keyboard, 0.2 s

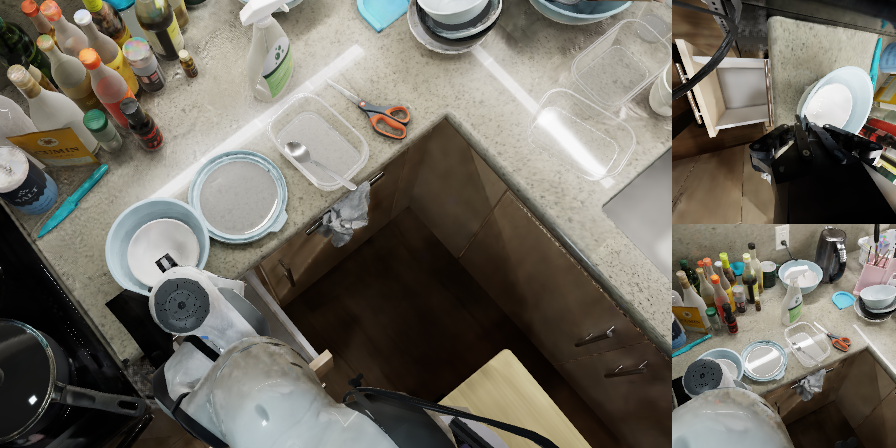R -264 1181 226, -20 95 25, -59 -32 74, 8. Camera 1258, 0 96 28, 100 0 0

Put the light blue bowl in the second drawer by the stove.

> d1 r3 s1 x8
